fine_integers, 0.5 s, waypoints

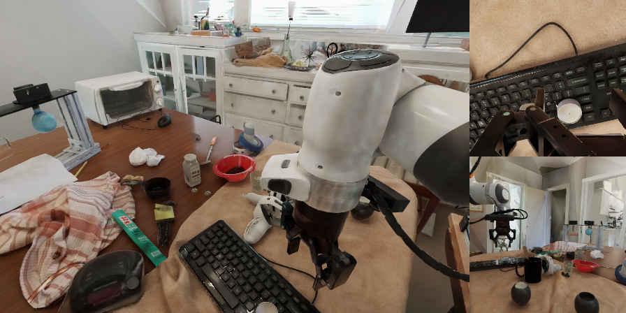R 419 250 119, 3 0 -100, -83 56 -2, 70. Camera 382 544 503, 45 -73 -51, -85 -52 0
41934,25033,11872,-14595,27572,-258,6978

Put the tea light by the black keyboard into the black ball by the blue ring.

44838,31055,8949,-13069,28810,-194,7013
